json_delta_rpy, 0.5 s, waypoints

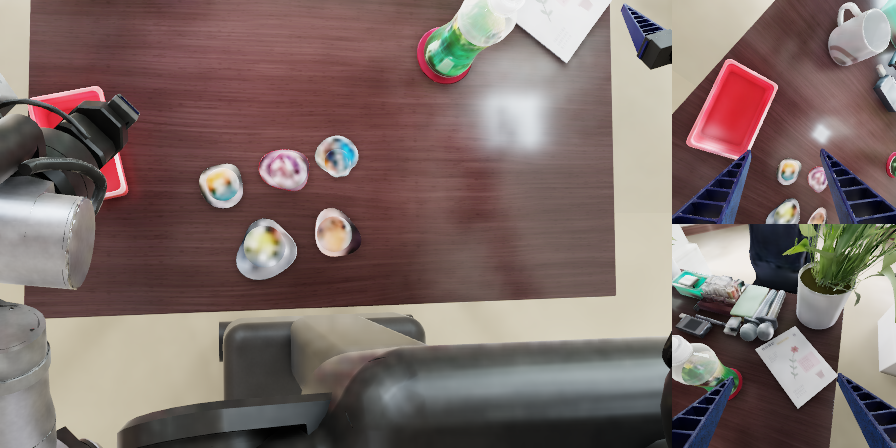R 442 -305 261, 79 24 -57, 30 -96 1, 103. L 290 349 176, 48 -5 -87, 59 -72 37, 71. Camera 143 212 865, 6 -18 -98, -2 -98 18

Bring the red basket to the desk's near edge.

{"left": {"position": {"x": -15.5, "y": 10.0, "z": -22.3}, "rotation": {"roll": -6.8, "pitch": 9.2, "yaw": 12.3}, "grip": 0.60}}
